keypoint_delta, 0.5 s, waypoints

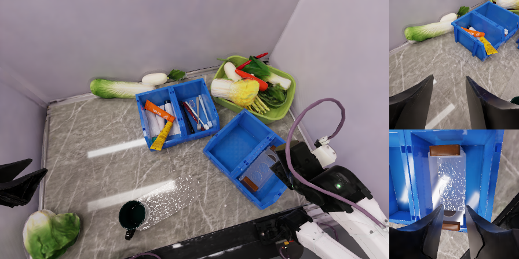R 288 600 122, 30 83 47, 68 15 -71, 37. L -407 450 96, 42 17 89, 91 0 -42, 50. Camera 758, 0 91 40, 100 0 0

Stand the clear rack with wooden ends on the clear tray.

R494581526509519473517500467 L500500500504500498496500502
